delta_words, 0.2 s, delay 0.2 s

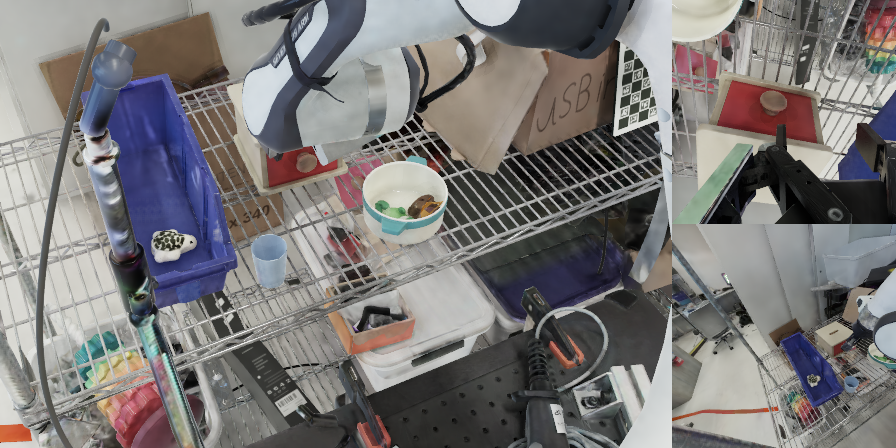R -58 717 836, -23 92 33, -78 2 -62, 60. Camera 856, 0 73 69, 100 0 0

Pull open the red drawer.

R right 27 down 24 away 21 tipaway 4 cw 16 tipleft 4 close 1
